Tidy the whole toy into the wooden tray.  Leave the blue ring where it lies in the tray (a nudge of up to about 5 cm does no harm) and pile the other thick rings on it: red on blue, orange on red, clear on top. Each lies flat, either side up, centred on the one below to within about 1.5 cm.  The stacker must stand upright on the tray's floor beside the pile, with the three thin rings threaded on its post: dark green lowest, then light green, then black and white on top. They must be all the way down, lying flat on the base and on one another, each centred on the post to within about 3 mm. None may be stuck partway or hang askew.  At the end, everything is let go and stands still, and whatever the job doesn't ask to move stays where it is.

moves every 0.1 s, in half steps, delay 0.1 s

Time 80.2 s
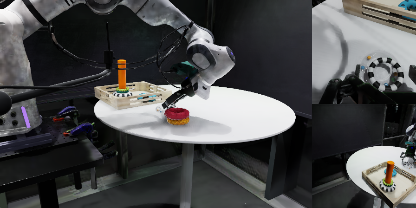C516 R511582541435565540553500585084e454475496

R504498496
R502498496
R497498494
R496498496
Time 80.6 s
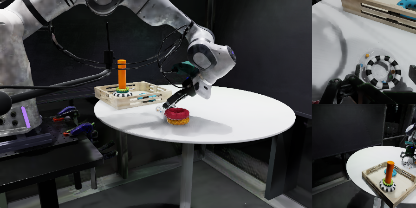C516 R512582541436565540553499585084e455476496

R496498496
R496498498
R496498498
R496498500
hold
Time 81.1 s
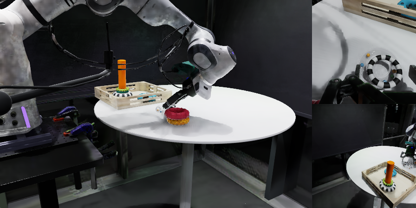C516 R512582541436565540553500585084e455476496

hold
R500498500500500500460
R500498500500502500460
R500498500500502500460
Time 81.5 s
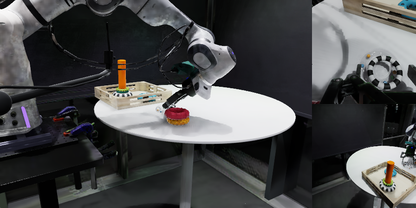C516 R512582541435565540553500585076e455476497

R500498500500502500460
R500498500500500500460
R500498500500500500460
R500498500500500500460
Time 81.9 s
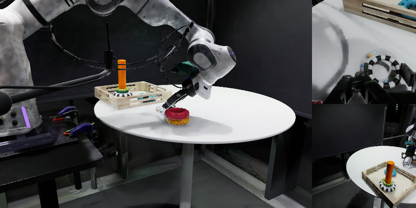C516 R512582541435565540553500585059e455476497

R498476502500500500460
R496454504
R486424518498502502490
R473400529
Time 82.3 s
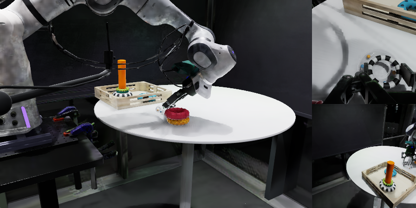C516 R512580541435565540552500585059e454475497

R444380558492502505490
R416370581490502505490
R392370602489502507490
R379374610489502507490
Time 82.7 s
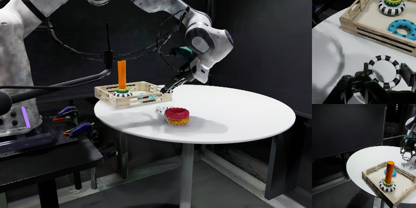C516 R508565549434565539553502585059e449466499

R369382613489504507490
R367390609489504507490
R369398609489506507490
R371406608488506505490
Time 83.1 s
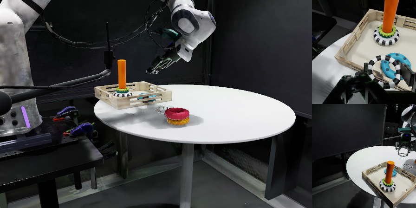C516 R492547568431564535551509585059e439452505

R375418610488508505490
R377428612490508503490
R385452607490508503490
R392470600490506501490
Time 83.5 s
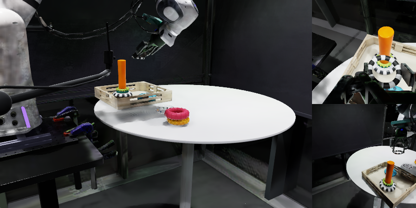C516 R475534586429562532551515585059e430444509

R407494586490506501490
R420508577492506501490
R438522555494508501490
R452530539496508500490
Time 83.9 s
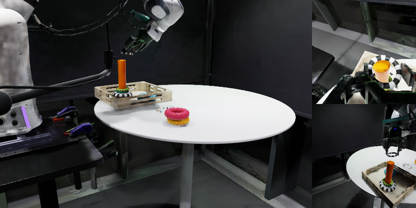C516 R461532601427562530551519584059e424441513

R468536518496508500490
R478538504498506498490
R488530499498506498490
R492520501
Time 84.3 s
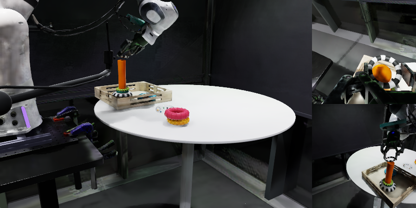C516 R456536603427562529552521583059e423441515

R494510503
R494506505
R497506506
R494504505
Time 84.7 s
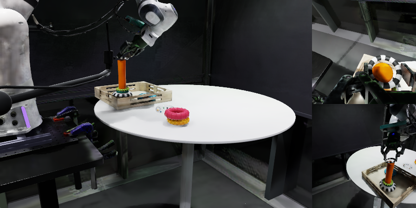C516 R456538603428562530553522582059e423441515

R496500500
R498496496
R499494494
R499492494
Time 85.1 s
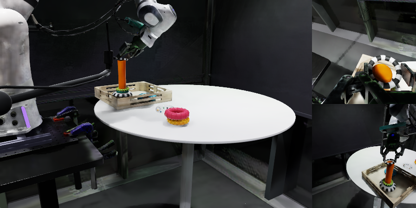C516 R455539604428563531553521582059e423441515

R500494496
hold
hold
hold
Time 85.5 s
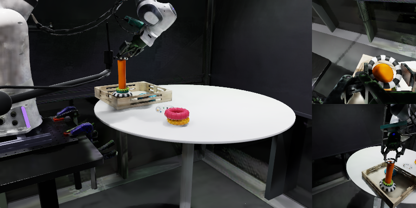C516 R455538603429563531554521582059e422440514

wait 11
R500504498
R499508492
R497510488
R495512487
R494510485
R497510488506498497490
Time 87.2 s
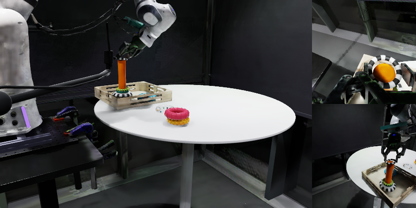C516 R455539603428563531554522581059e422440514

R499508490510498495490
R499512492512498495490
R499512492513498495490
R497510492512498495490
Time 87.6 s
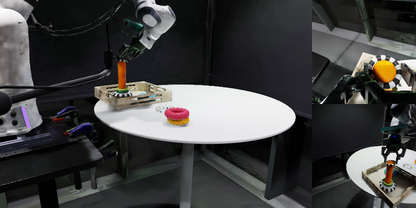C516 R455542603429563532554519582059e422440514

R497510492512498495490
R497510494513498495490
R497508494512498495490
R498508496513500493490
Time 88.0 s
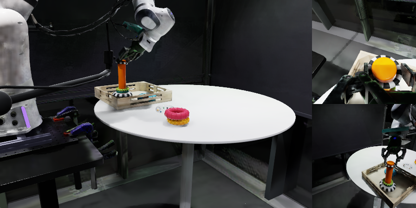C516 R455544603431564534554515583059e422440514

R500508496515500492490
R498508496517498492490
R496508496517498490490
R496508496517498490490
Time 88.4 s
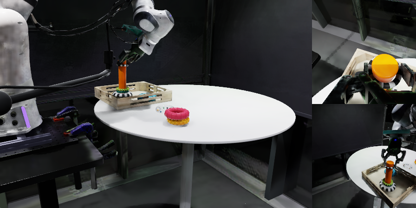C516 R456547603433564537555509583059e422440513

R496506496517498490490
R495506494513498493490
R495508492510498495490
R495510492508498497490
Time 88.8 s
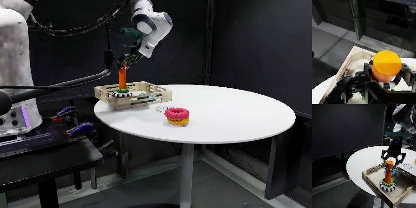C516 R456550604435564540555503583059e422440513

R495510494508498499490
R496512496508498499490
R498514498506498499490
R498518498506498499490
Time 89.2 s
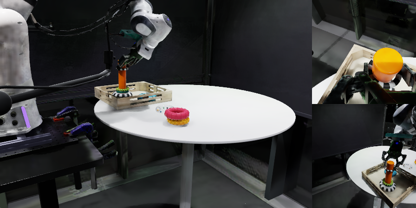C516 R455552603435564541555502583059e422440513

R498520500506498499490
R500522502506498499490
R500524502506498499490
R500522502506498499490
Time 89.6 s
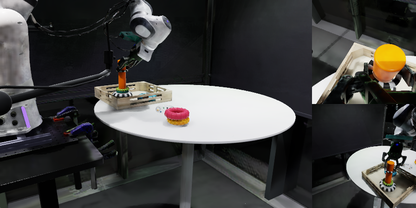C516 R455554602436565541555502583059e422440513

R500522502506498499490
R500522502506498499490
R500522502506498501490
R500524502506498501490
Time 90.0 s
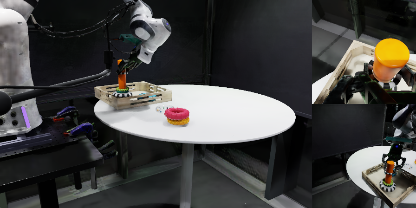C516 R455557602436565541556502583059e423441514

R500524502506498501490
R500524504506498499490
R500524504506498499490
R500522504506498499490
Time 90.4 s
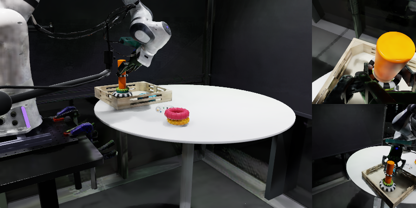C516 R455560602436565541556502583059e424442515

R500522504506496499490
R500522502506496499490
R502522504506498499490
R502522504506498499490
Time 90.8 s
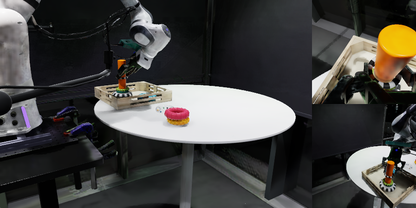C516 R455563602436565541555502583059e425443515

R502524504506498499490
R500524504506498501490
R500524504506498501490
R503524506506496499490
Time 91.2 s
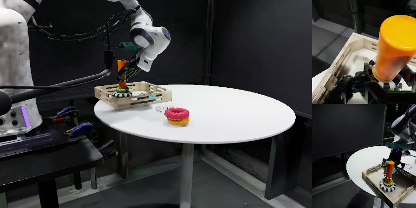C516 R455566602436565541556502583059e426445516

R503524506506496499490
R503522506506496499490
R505522506506498499490
R505524508506498499490
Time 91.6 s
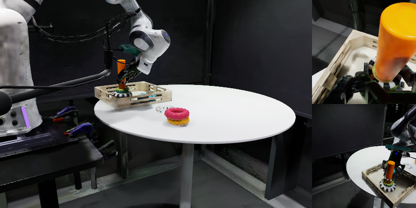C516 R454569602436565541556502583059e427446517

R505524508506498501490
R505524508506496501490
R505518508506496501490
R507512509506496499490
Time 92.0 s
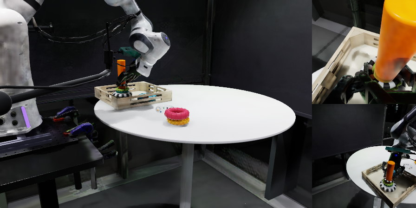C516 R454572601436565541556502583059e428447517

R507506509506498499490
R507502509506498499490
R507502509506498499490
R507502507506498499490
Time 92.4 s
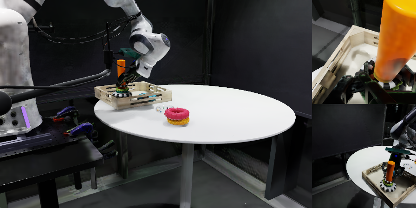C516 R454572602436565541556502583059e428448518

R507502507
R505502506
R502502504
hold
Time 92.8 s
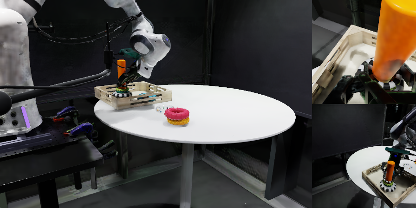C516 R455573602436564542555500584059e429448518

hold
hold
R498498498500500500525
R498498498500500500525
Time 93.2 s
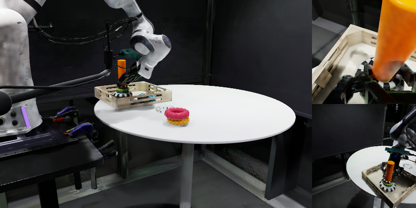C516 R455573603436564542555500584059e430449518

R498498498500500500525
R498498498500500500518
R498498498500500500509
hold
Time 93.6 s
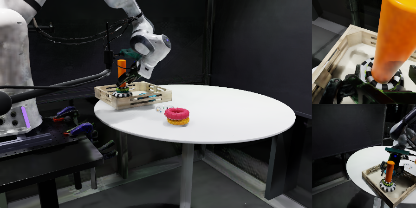C516 R455573603436564543555500584084e429449518

hold
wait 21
R507478493
R513454487
R543438449493500491500
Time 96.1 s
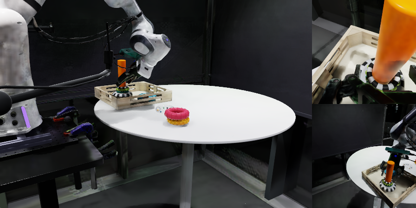C516 R455572603436564543555499584084e429448517

R567432408484500482500
R590442368477500472500
R600454346473500469500
R601468338471500469500
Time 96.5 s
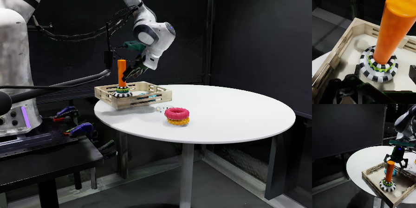C516 R466564592443572540555497584084e425442512

R603482340470500467500
R604496344470502465500
R608506348470502465500
R608514348472502463500
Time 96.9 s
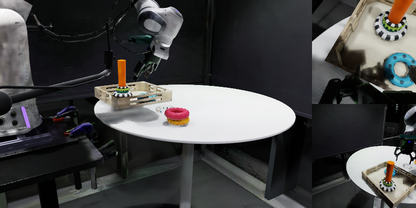C516 R482560568456584530554499584084e421436506

R613516349472500463500
R613518349472500463500
R613518349474498463500
R609516357474498465500
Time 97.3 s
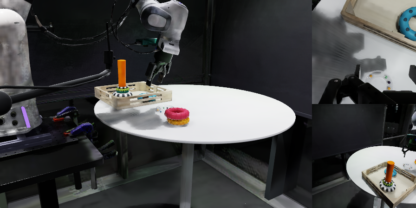C516 R498562545472594519555500583084e421434502

R606516364476496466500
R596514379479496470500
R589514392479496472500
R577516411481496476500
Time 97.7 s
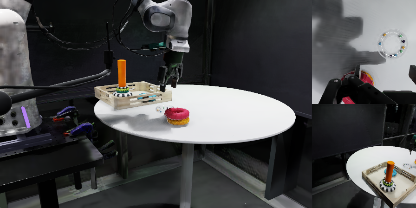C516 R512564525487599509556499583084e422434499

R570516424484496480500
R558518443486494483500
R551516454487494487500
R539514470489494491500
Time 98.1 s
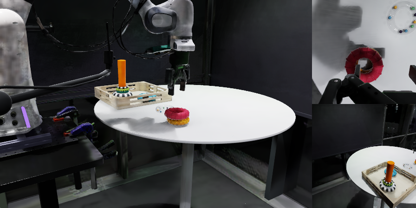C516 R520565514496600504557499582084e423435498

R530512483491494493500
R525510491493494495500
R523508493494494497500
R521508494494496497500
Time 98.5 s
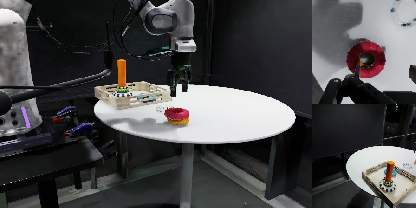C516 R522566512498600502556499583084e423435498

R521508494494496497500
R519508494496496496500
R518506498
R514502500
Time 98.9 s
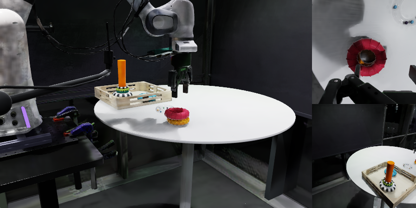C516 R523566511499600501555500584084e424436499

R508500501
R504498502
hold
R496498500
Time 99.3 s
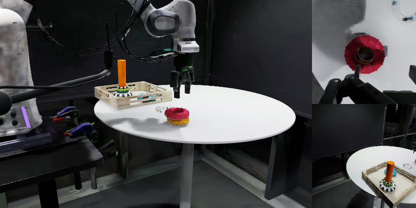C516 R525567511500600500554500584084e425437499

R496498500
R494498501
R494498501
R494498501
R494498501
R496498500
R496498500
R496498500
R496498500
R496498500
R496498500
R496498500
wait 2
R498516500500500500465
R498532500500500500465
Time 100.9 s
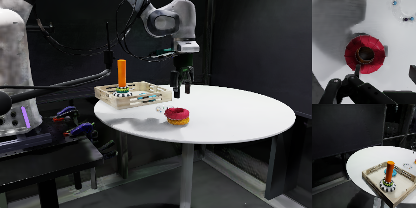C516 R525567511500600500554500584083e425437499

R498550500500500500468
R502566500500500500477
R508572503502500498487
R513574505
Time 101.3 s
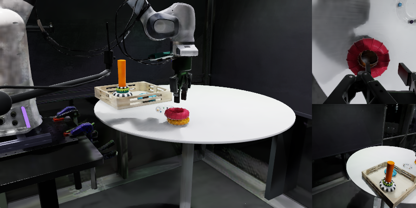C516 R523571510498600499554502584051e426438500

R513566507
R515556508
R515540508
R517526508
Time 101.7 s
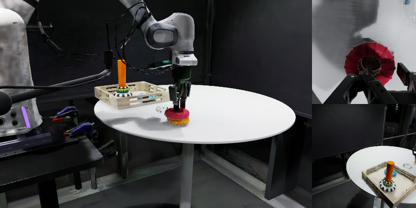C516 R522579510498600498554503584049e430441502

R517518506504500496500
R517512506504500496500
R517512506504500496500
R517512508504500496500
